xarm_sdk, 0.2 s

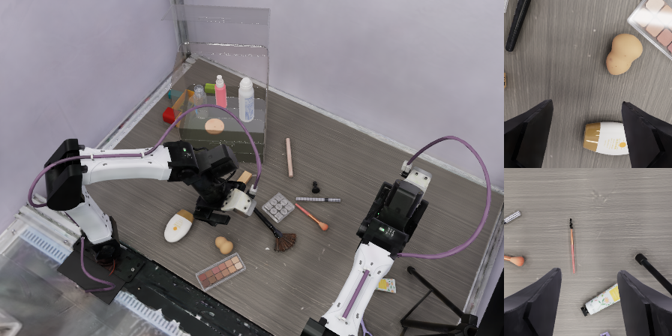R 372 -309 227, 77 -1 -64, -1 -100 1, 51. L 219 77 117, 9 -43 -90, -99 -13 -4, 62. Camera -231 -288 1215, 47 28 -84, 51 -86 0
right.set_servo_cartesian([371.8, -309.2, 226.6, 179.5, -50.1, -0.3])
right.set_gripper_position(488)
left.set_servo_cartesian([219.5, 77.3, 117.0, -177.5, -26.2, -83.5])
left.set_gripper_position(597)

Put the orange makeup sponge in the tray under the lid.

right.set_servo_cartesian([372.0, -309.0, 226.9, 179.5, -50.2, -0.2])
right.set_gripper_position(494)
left.set_servo_cartesian([200.1, 64.6, 94.7, -180.1, -24.6, -91.7])
left.set_gripper_position(591)
